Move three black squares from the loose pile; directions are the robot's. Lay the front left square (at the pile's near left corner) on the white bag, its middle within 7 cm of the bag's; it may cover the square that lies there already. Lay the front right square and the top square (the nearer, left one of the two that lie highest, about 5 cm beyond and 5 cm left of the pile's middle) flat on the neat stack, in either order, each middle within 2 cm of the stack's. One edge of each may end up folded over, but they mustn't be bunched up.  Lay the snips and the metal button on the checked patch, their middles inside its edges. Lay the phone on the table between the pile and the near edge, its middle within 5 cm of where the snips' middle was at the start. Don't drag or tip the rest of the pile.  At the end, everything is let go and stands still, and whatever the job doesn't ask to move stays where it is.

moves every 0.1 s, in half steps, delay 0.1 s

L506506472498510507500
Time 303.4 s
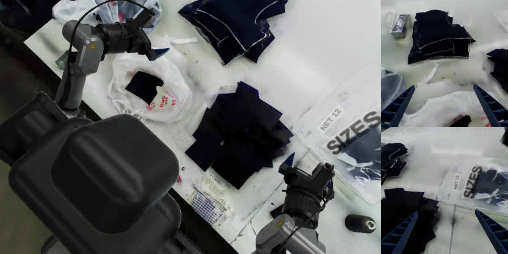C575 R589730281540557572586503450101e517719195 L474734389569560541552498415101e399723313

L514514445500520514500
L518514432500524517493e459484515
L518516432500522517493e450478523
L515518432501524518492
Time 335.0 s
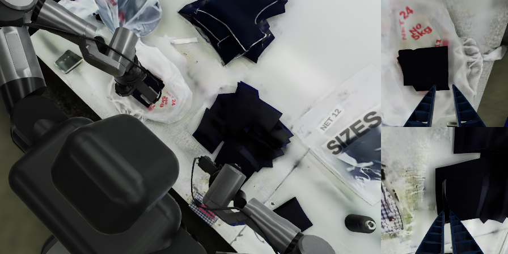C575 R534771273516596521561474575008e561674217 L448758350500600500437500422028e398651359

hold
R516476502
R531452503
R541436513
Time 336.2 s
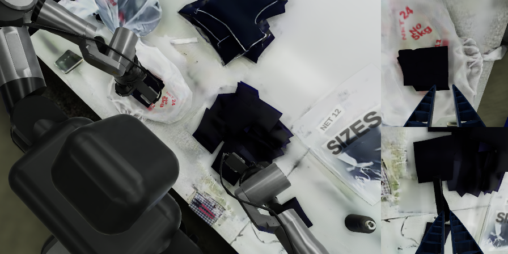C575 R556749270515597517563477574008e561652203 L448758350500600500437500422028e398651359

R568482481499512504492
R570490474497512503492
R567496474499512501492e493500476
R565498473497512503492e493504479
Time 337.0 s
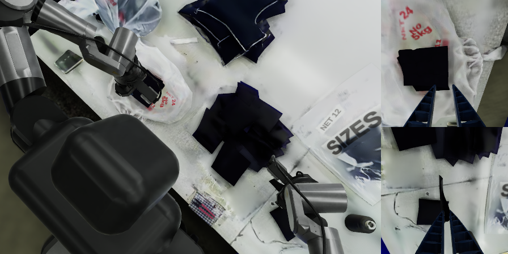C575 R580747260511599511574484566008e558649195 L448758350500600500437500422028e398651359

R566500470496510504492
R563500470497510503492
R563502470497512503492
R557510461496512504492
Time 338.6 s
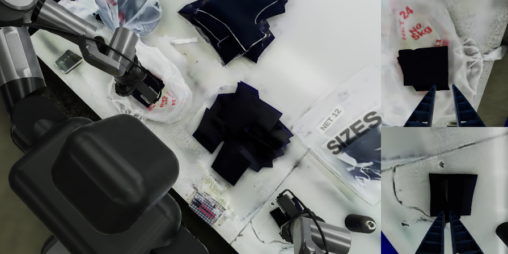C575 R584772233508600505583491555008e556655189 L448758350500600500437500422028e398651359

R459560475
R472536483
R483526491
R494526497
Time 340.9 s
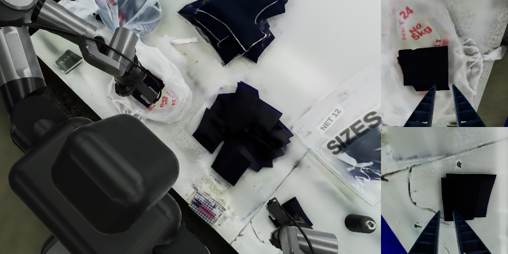C575 R578772229507600504583492555022e555653186 L448758350500600500437500422028e396651359

hold
R487494527 L474496514500486500508
R475490552503500497500 L450490526500472500508
R469486572504498496500 L436490532500464500513
R466486569 L437490530500466500509
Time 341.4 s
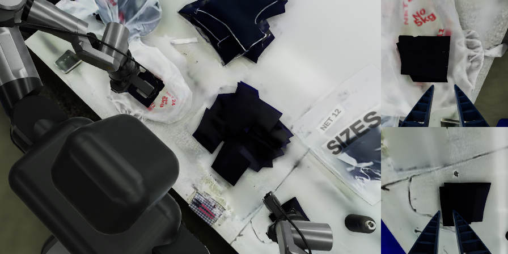C575 R574770237509600505583490554022e556655188 L441757355500600500451500413038e390648356

R468486570503498497500 L436490532499466501513
R468488570 L439490534500464500509
R466488569504500499500 L437490536500464500513
R468486570506500497500 L437490533500466500509
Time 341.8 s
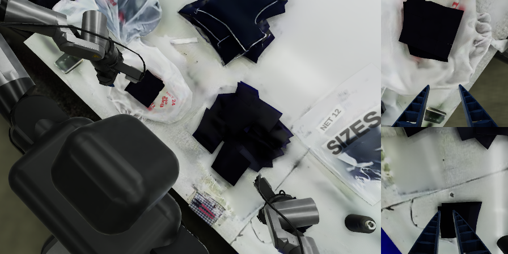C575 R568767250510599506584488553022e558659194 L428754361501600500474500404054e381643351

R468486567503498497505 L436494534501464501513
R466488569503498497505 L436498534500464503509
R468488570e508536543 L436502534499464501514
R466486569503500497500e505538545 L436504534500462500510
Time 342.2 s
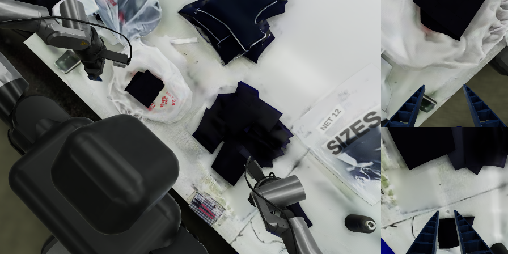C575 R562765264513599508583485554026e560664202 L416753368500600500499500400070e375640346

R466488569 L434510533501464501512
R466490566503498497500 L436514532500466500507
R469488569 L436518532500468500508
R468490567503500497500 L436520534500470503505
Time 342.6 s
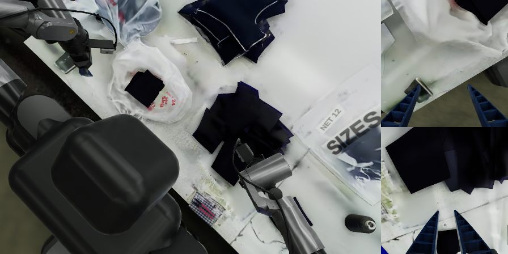C575 R556763275514599509583483553026e561669211 L405755374501600500520500402081e373639344

R469490569503502497505 L439526532499472501506
R469492569503500497505 L442530529500472500500
R469496569 L440534527500472503506
R469498569503500497500e489500575 L443536527499474501500
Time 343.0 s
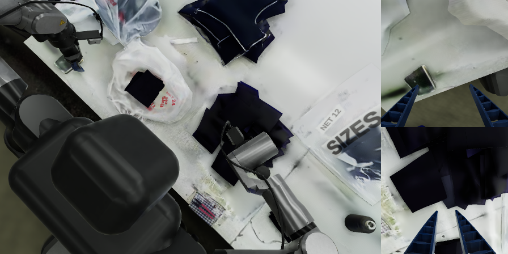C575 R549761288516598510583481552030e560673224 L394760381501600500540500408088e373641345

R469500569e486494578 L446538527499474501506
R468502567501498496500 L442538526500474503500
R468506565501500496500 L444540526501474501506
R469508563 L443540525499474501500
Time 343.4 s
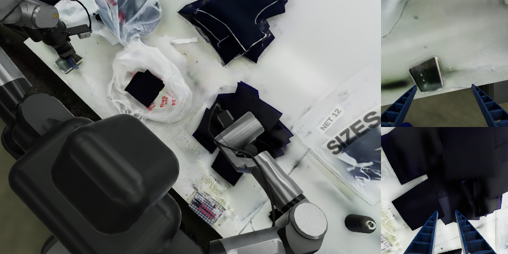C575 R542761304519597512583478551031e556674240 L382769388501600501558500419096e376647348

R472508560501500496500e472492566 L447538523499476501506e503550509
R475508549e475484560 L454532519500480503500e497546503
R482504539 L464526512500484500500
R491502522 L482516507500490500500
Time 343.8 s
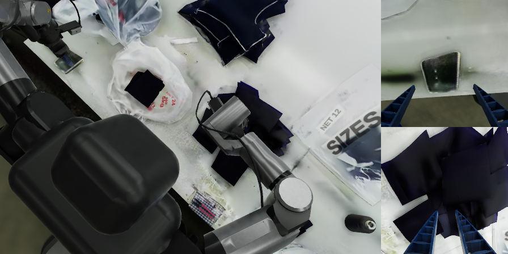C575 R537763314521597513583476551031e551674251 L373775392500600500569500428100e376655350

R490504518501502499505 L491506503
R490506518501502499505e487486527
R490504518e485480528
R497500517
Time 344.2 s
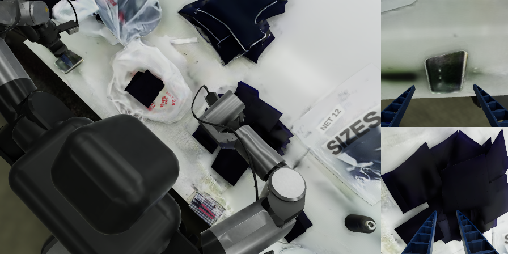C575 R535763318521597513583475550035e549673256 L372776392500600500571500429100e377656350

R497502514
R494504511
R493504510
R493504510e491484517
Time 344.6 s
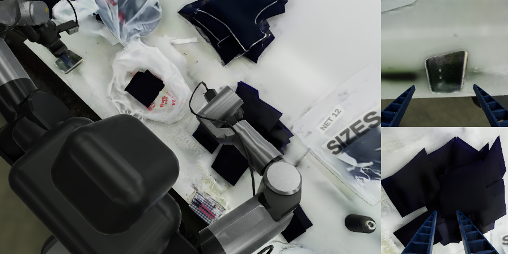C575 R534763320522597514583474550035e547672258 L372776392500600500571500429100e377656350

R496502510e491482517
R501500507
hold
hold
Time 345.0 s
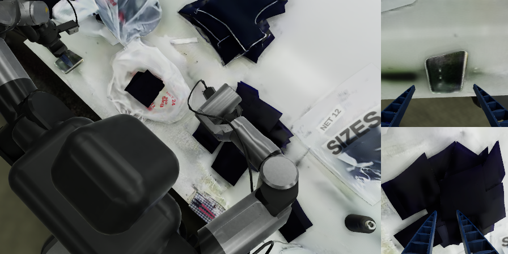C575 R534763322522597514583475550035e547670260 L372776392500600500571500429100e377656350

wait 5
R512502475
R523502449501498499500
R532506435
R529506435
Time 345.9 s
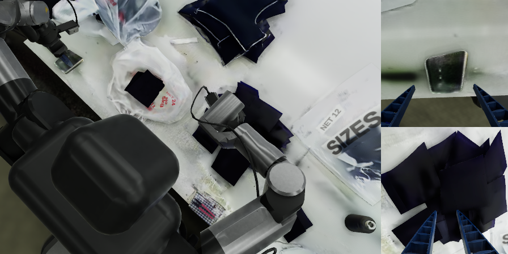C575 R537764316522596515582474550035e550669255 L372776392500600500571500429100e377656350

R529506435
R529506435497498500500
R529506435
R529504435
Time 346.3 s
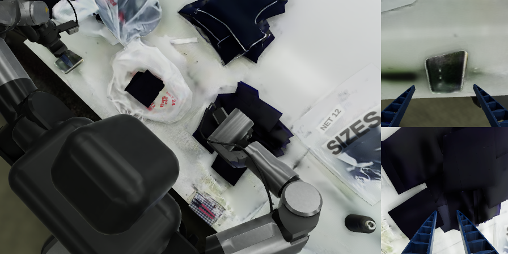C575 R543765302522597514582474552035e557667243 L372776392500600500571500429100e377656350

R529506435500498500500
R529506435
R528506434
R528506434
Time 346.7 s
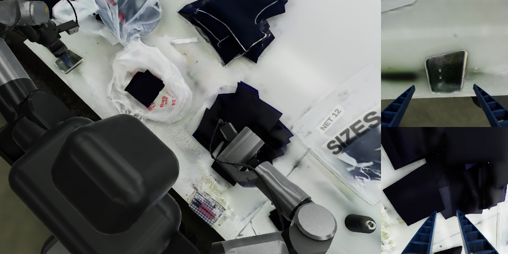C575 R549765291522597514581474552035e560664233 L372776392500600500571500429100e377656350

R528506434500498500500
R529504435
R528506434
R528506434499498501500e501496429
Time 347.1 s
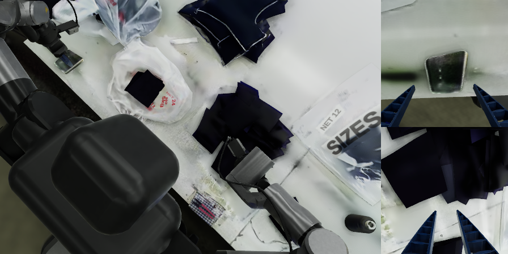C575 R554766279522596515580473553035e562662220 L372776392500600500571500429100e377656350

R529506433499498501505e497496428
R529506435500500500505
R528508437
R528508434
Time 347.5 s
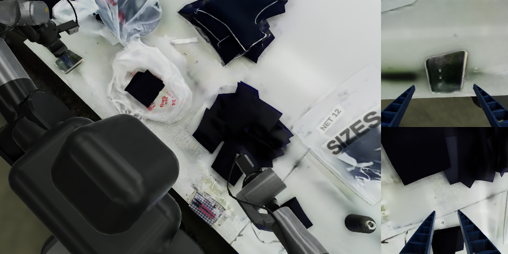C575 R561767266521596515580474555039e562660207 L372776392500600500571500429100e377656350

R528510434
R528510434500498500500
R528512434
R531512431
